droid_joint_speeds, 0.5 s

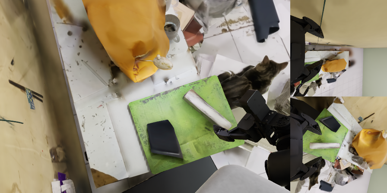R joints 37 -9 -5 -156 35 74 54, 261 -260 131, 52 20 -83, 36 -93 0, 92. L joints -1 161 17 -80 171 67 12, 485 228 660, 57 -9 -82, -16 -99 0, 92. Camera 212 38 1029, 23 -11 -97, -45 -89 0

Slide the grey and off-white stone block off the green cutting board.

[0.09, 0.03, 0.02, 0.00, 0.00, -0.07, -0.04, 0.00, 0.00, 0.00, 0.00, 0.00, 0.00, 0.00, 0.00, 0.00]
